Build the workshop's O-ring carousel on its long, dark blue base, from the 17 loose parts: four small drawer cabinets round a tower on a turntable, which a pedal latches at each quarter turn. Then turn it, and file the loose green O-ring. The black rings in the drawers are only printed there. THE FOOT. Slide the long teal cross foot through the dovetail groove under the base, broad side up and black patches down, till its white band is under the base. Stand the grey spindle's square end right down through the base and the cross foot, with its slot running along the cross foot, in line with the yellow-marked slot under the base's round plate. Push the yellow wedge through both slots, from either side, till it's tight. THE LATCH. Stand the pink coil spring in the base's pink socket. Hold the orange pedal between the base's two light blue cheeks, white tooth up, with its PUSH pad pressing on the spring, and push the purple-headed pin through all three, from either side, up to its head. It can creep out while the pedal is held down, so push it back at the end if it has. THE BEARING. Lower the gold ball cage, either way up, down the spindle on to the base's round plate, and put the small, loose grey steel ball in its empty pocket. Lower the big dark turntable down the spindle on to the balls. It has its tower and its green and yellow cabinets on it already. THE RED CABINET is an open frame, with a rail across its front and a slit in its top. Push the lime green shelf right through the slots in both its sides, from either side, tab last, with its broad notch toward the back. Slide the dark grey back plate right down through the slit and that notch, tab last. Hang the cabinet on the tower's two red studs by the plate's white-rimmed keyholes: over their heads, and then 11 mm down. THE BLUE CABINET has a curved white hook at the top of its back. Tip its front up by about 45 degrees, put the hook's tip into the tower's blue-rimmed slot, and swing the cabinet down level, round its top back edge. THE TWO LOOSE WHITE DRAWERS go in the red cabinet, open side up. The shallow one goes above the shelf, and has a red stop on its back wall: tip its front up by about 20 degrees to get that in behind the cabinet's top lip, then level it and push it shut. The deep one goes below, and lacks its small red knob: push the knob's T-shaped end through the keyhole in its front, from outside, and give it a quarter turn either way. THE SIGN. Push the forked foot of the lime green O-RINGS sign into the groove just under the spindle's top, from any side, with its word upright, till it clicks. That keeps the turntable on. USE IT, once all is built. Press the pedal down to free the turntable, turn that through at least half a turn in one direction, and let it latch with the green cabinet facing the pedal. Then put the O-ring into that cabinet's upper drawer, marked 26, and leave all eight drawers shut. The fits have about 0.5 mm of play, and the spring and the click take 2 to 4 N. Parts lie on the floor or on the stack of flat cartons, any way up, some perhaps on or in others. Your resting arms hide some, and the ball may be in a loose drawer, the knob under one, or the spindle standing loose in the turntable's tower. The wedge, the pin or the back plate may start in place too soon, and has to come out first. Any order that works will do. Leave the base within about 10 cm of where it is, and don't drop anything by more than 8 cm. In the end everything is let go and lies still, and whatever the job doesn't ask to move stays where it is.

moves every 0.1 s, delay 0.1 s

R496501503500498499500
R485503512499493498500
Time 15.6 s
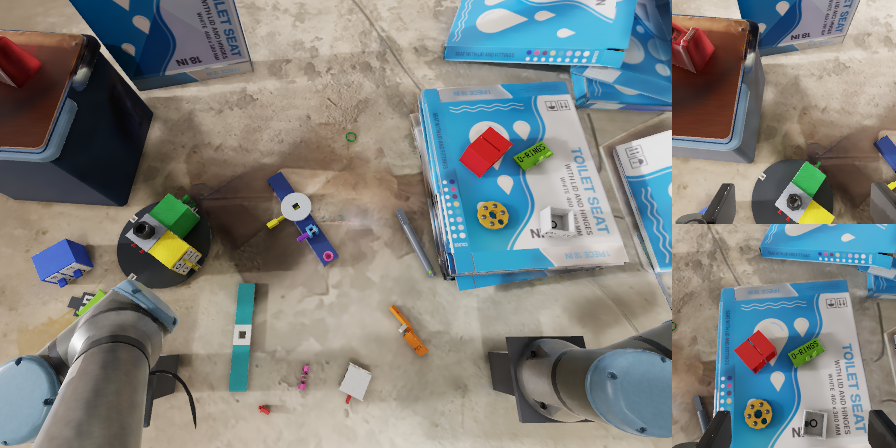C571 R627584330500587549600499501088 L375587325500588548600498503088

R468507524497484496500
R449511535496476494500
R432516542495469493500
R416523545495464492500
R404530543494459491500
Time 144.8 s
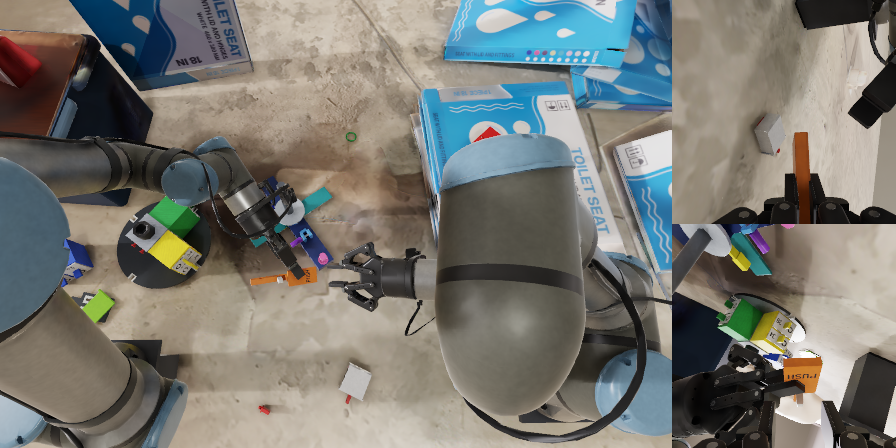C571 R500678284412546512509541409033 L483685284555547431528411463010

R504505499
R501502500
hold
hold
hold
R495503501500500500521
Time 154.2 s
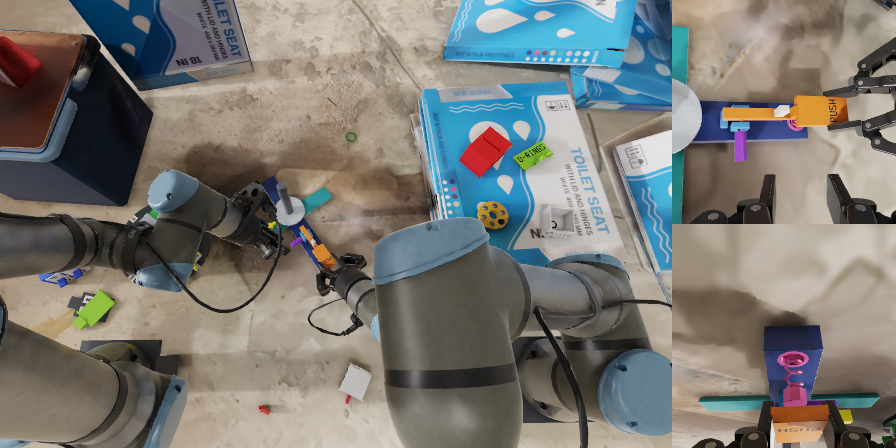C571 R496717301457571556419498441034 L471698305549587497551468420037

L499509502506499502500
L498509502507499502500
L499510503507498501500
L499508503507498501500
L499508503506499501500
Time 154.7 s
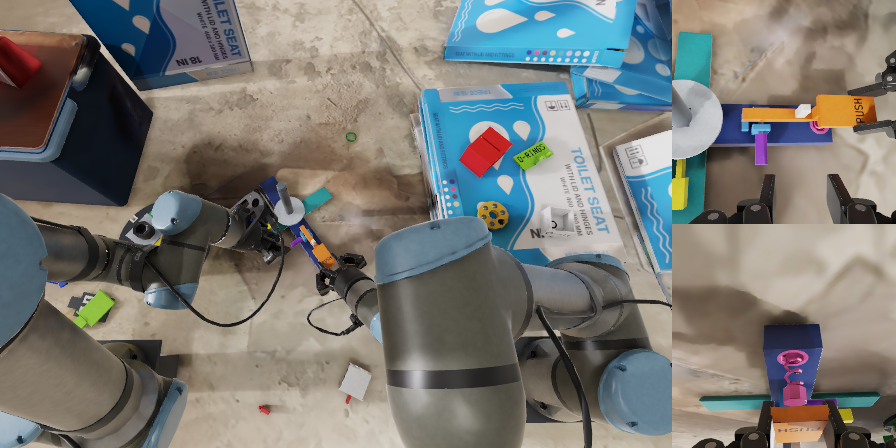C571 R496716301458571556419498441034 L470703307547588509555479419037

L498508502506499502500
L499507502505499502500
L499506501505499501500
L499506501504499501500
L499506501504499501500
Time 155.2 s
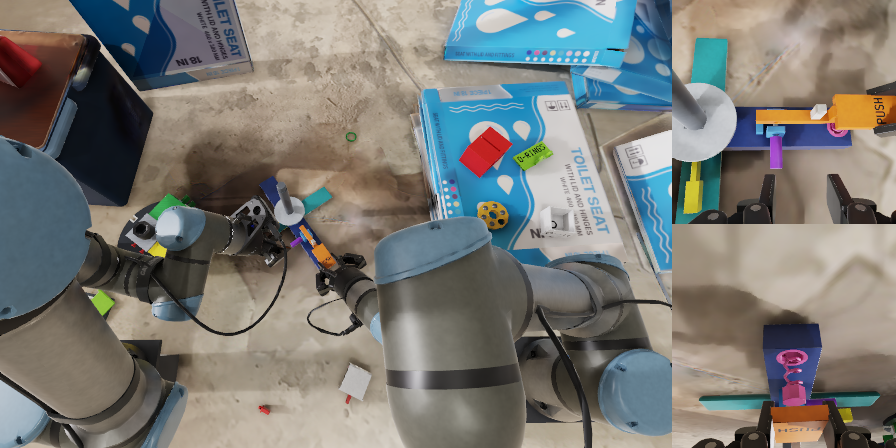C571 R496716301458571556419498441034 L470705308544588517556487418037

L499505502503499501500
L500504501503499501500
L500504501503499500500
L500503500
L499503500502500500500
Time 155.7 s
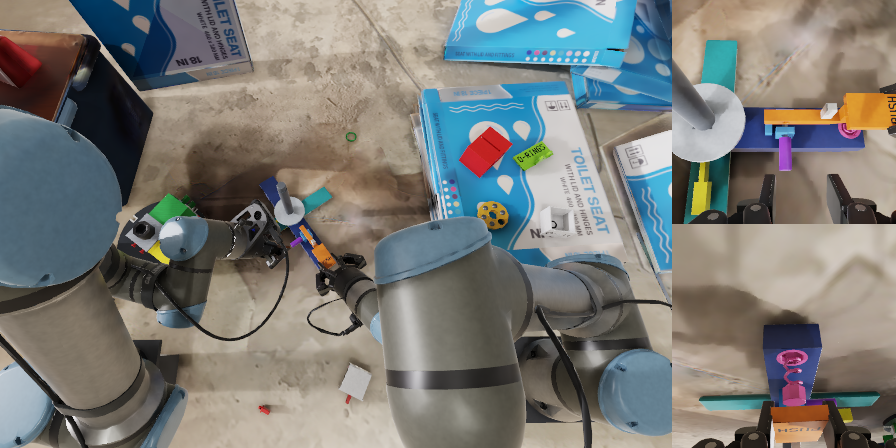C571 R496716301458571556419498441034 L469708309543587523558493419037

L499502500
L499503500502500501500
L500503500502500501500
L500503500502499501500
L500502500502499500500
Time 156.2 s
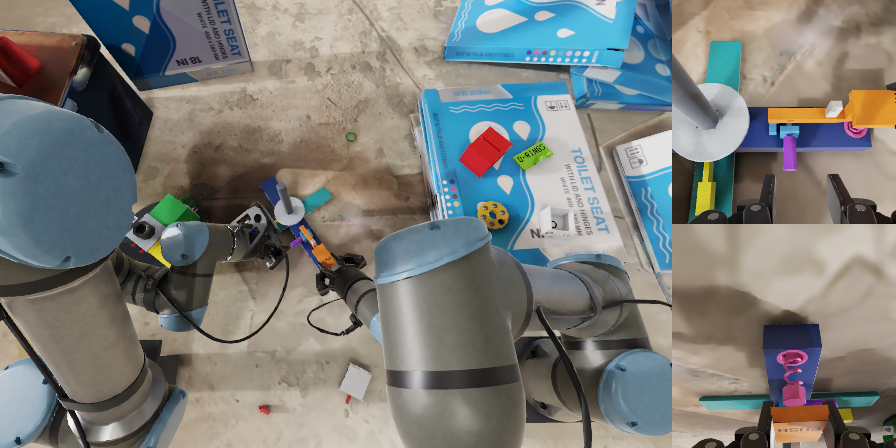C571 R496716301458571556419498441034 L469709310542587525558496419037

L500502500
L500503500502500500500
L500503501502500501500
L500503501
L500502500502499501500
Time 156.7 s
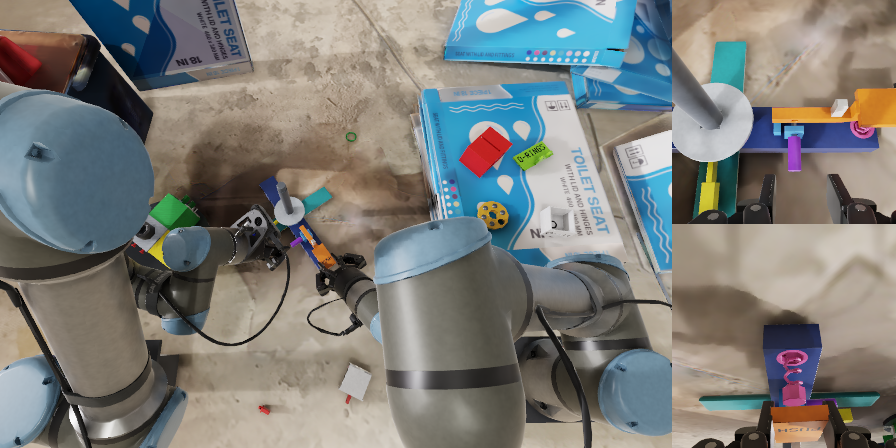C571 R496716301458571556419498441034 L469710310541587528559499419037

L500502500
hold
hold
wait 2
L503505502
L505510503
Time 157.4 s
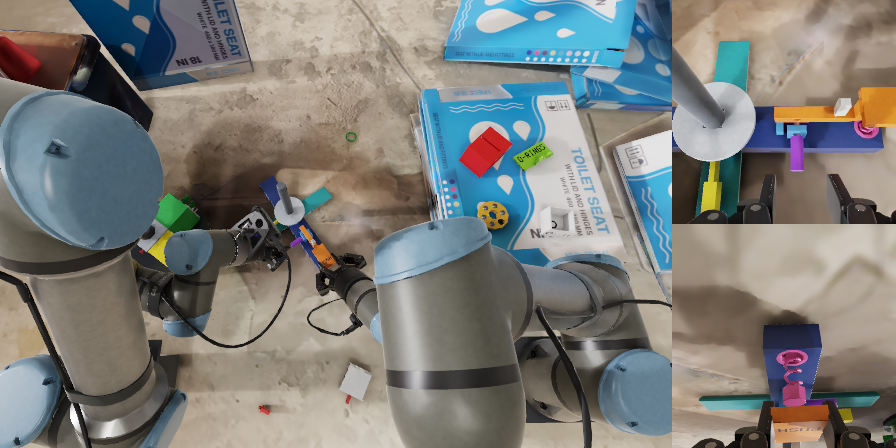C571 R496716301458571556419498441034 L469711311540586530559500419037

L507514505
L506513504500501500500
L504508503
L504507502
L505508503
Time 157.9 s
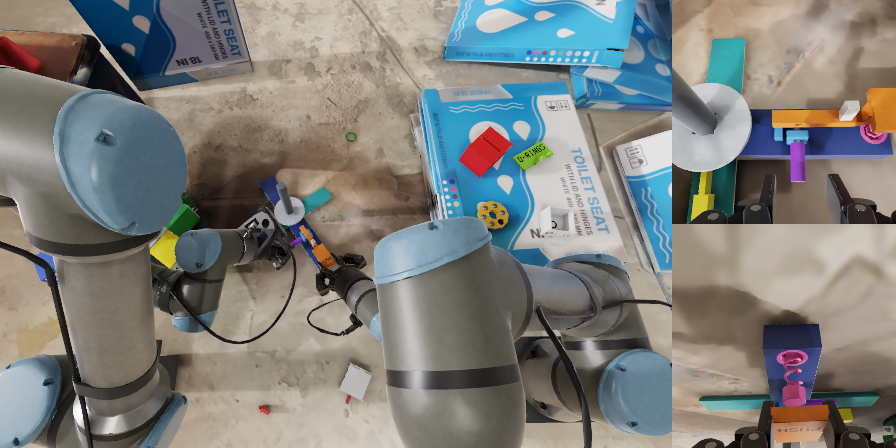C571 R496716301458571556419498441034 L471715312541586529559500419037

L505509503
L503508503
L503508503
L503508503
L503507502
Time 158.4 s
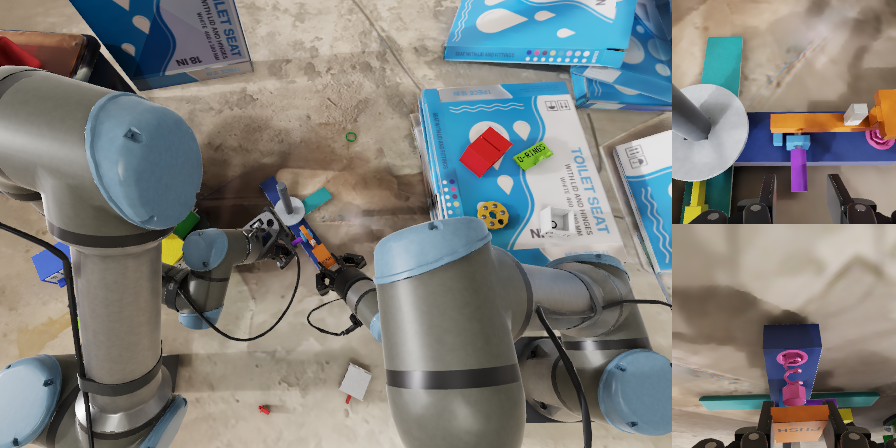C571 R496716301458571556419498441034 L473719314541586529559500419037

L503505502
L503505502
L503505502
L502505501
L502504501
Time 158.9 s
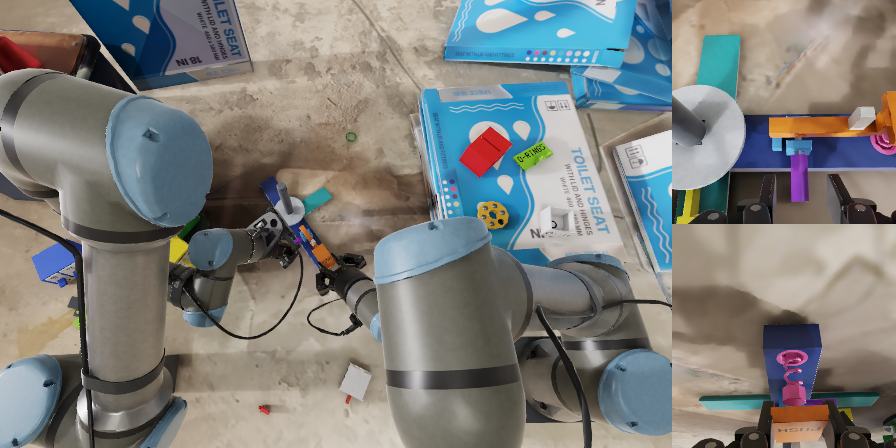C571 R496716301458571556419498441034 L474722314541586529559500419037

L501503501
L501503501
L501503501
L501503501
L501503501
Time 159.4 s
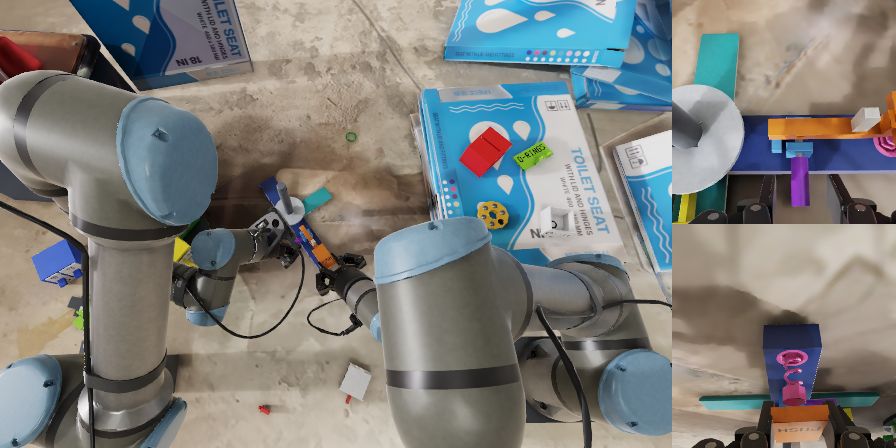C571 R496716301458571556419498441034 L475723315541586529559500419037

L501502501
L502502501
L502502501
L501503501
L501503501
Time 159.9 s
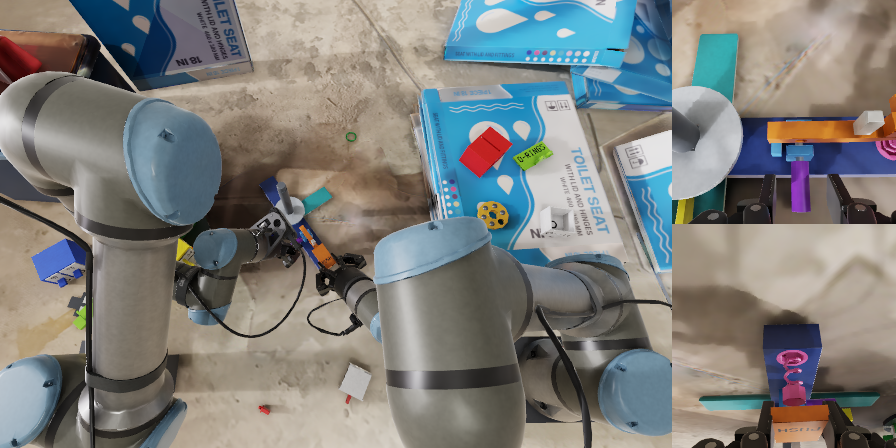C571 R496716301458571556419498441034 L475724315541586529559500419037

L501503501
L501503501
L501502500
L501502500
hold
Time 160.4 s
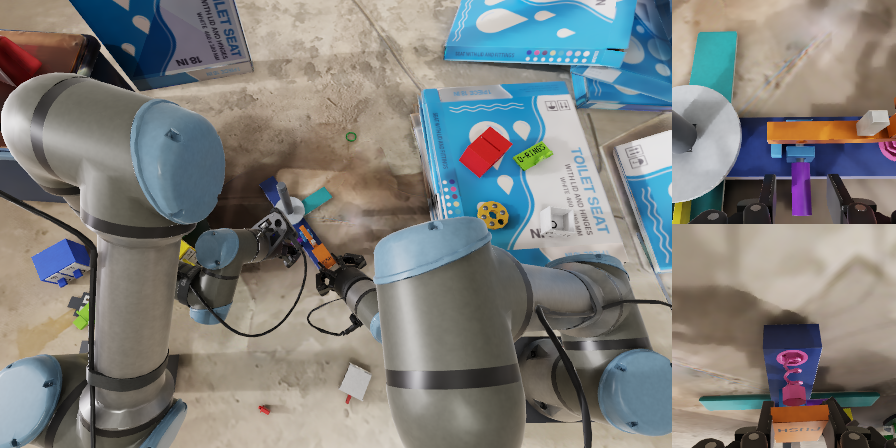C571 R496716301458571556419498441034 L476725316541586529559500419037

hold
hold
hold
L500499501501500499463
L500499501500500499463
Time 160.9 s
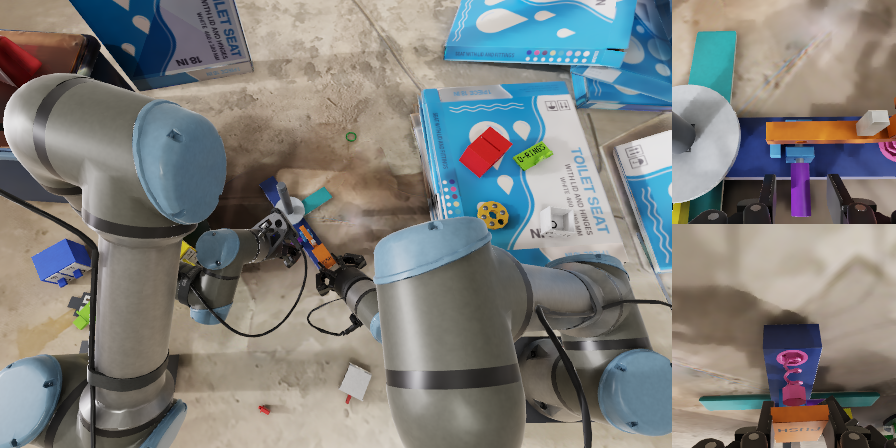C571 R496716301458571556419498441034 L476725316541586530558500419036

L500500500500500500464
L499500499500500500480
L500500500501500500488
L500499500500500500488
L500500501500500500488
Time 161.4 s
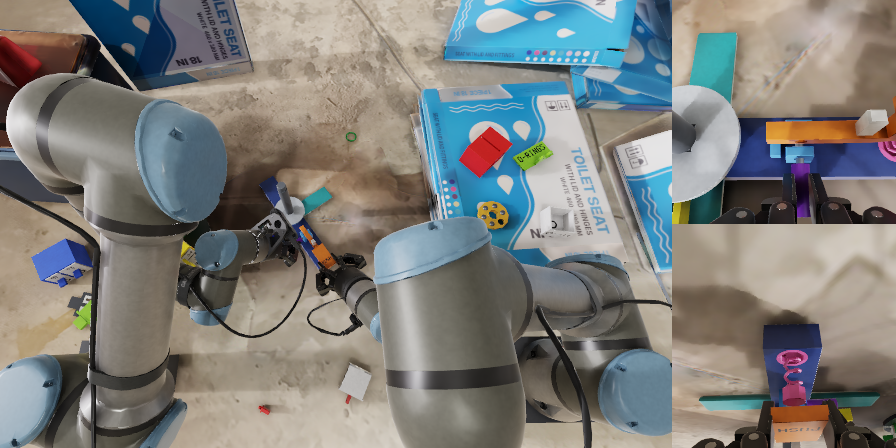C571 R496716301458571556419498441034 L476725316541586530559500419012

hold
hold
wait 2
L498500499
L496500497
L495500497
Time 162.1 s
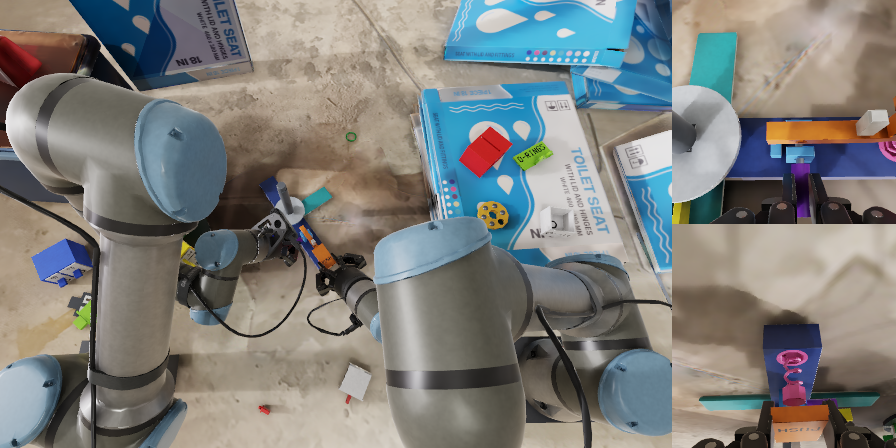C571 R496716301458571556419498441034 L475725315541586530559500419012

L496500497
L497500497
L497500497
L497501498
L498501498
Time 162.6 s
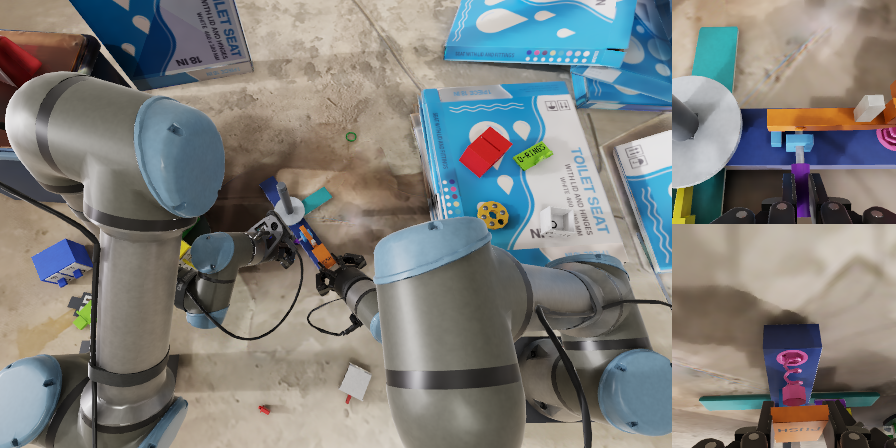C571 R496716301458571556419498441034 L474725314541586530559500419012

L498501498
L498500498
L497500498
L498500498
L498500498
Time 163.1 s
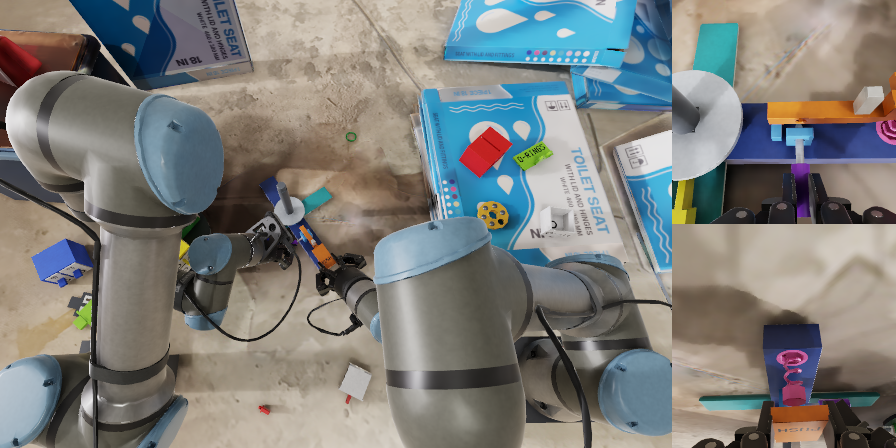C571 R496716301458571556419498441034 L473725313541586530559500419012

L498501498
L498501498
L498501498
L498500498
L497500498
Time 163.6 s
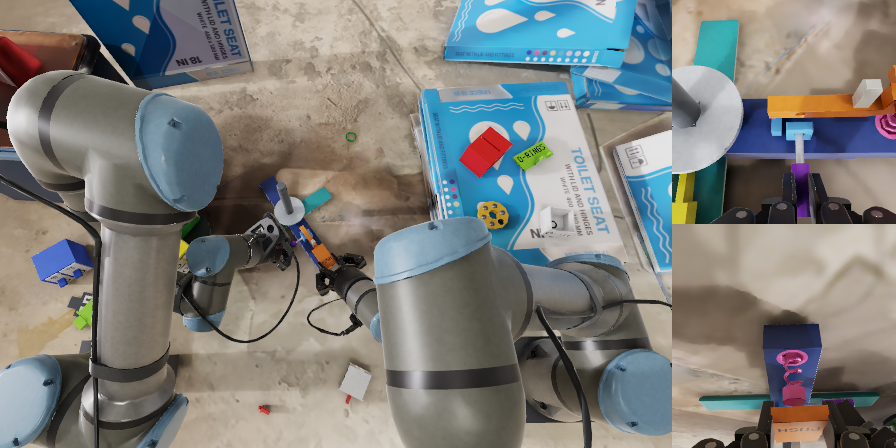C571 R496716301458571556419498441034 L472725313541586530559500419012

L498500499
hold
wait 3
R501503500
R501505500
R501506500
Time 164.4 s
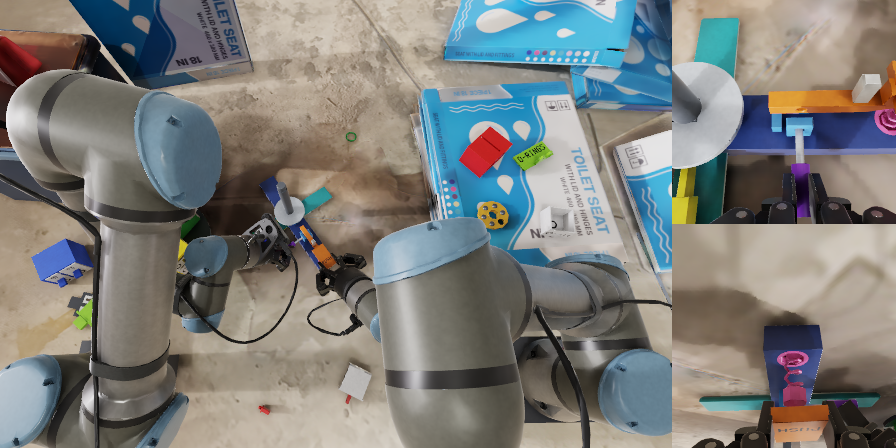C571 R496717301458571556419498441034 L471725312541586530559500419012

R500504499
R500504499
R500504500
R500504501
R500503501
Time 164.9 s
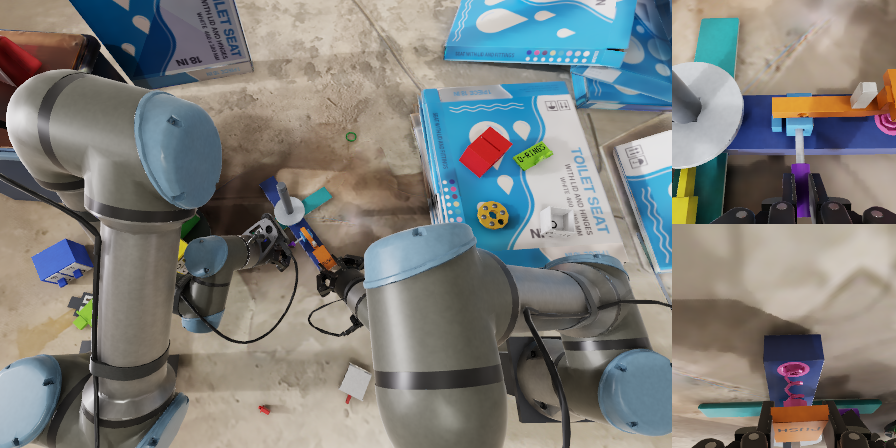C571 R496719301458571556419498441034 L471725312541586530559500419012

R500503500
R500503500
R500502500
R500502500
R500502500
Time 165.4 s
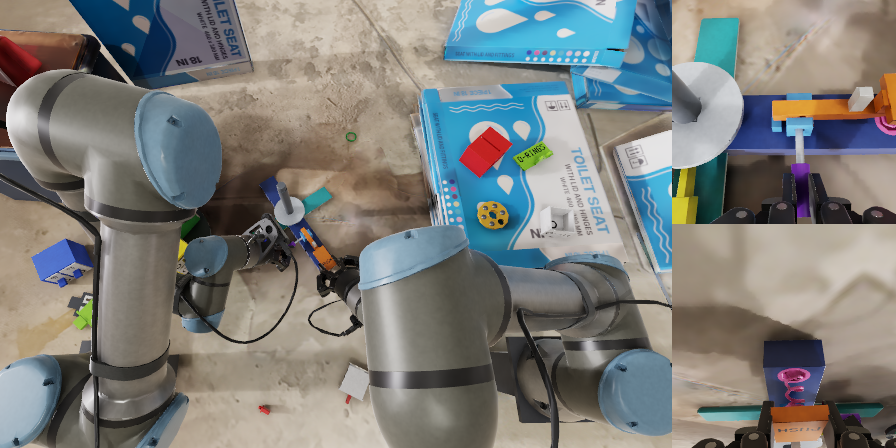C571 R496720301458571556419498441034 L471725312541586530559500419012

R500503500
R500503500
R500503500
R500502500
R500502500
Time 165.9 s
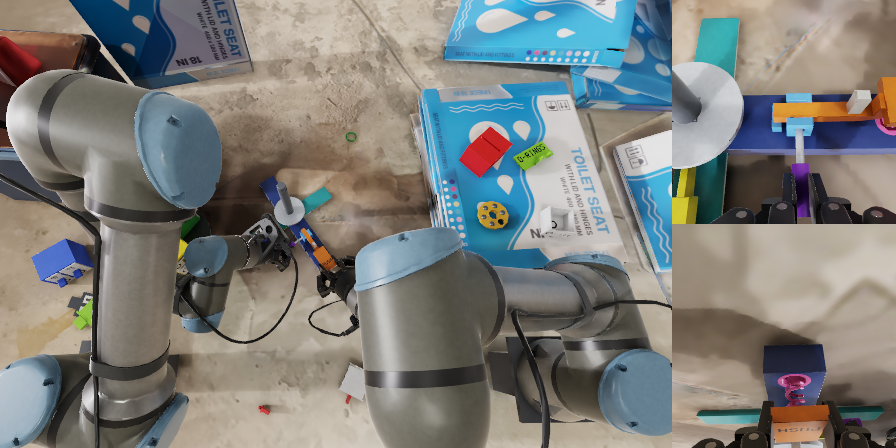C571 R496722301458571556419498441034 L471725312541586530559500419012

R500503500
R500502500
hold
hold
hold
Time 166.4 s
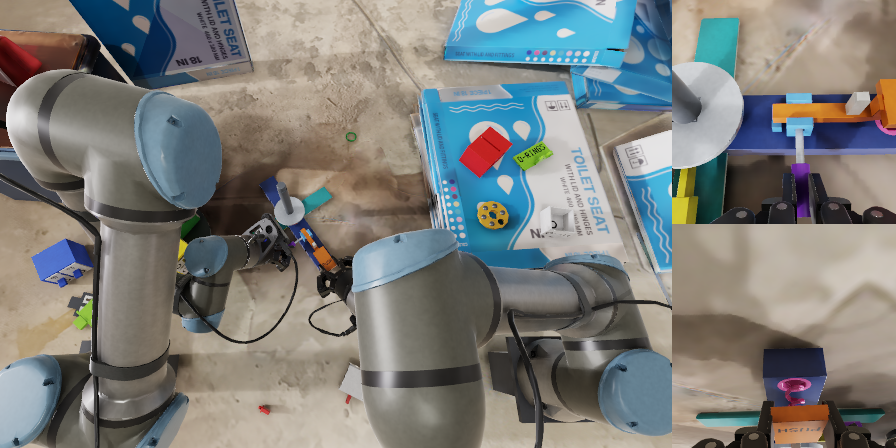C571 R496723301458571556419498441034 L471725313541586530559500419012

hold
L501500500
L502500501
L503500501
L503500501
L503500501500501499490
L503500501
L503500501
L503500501
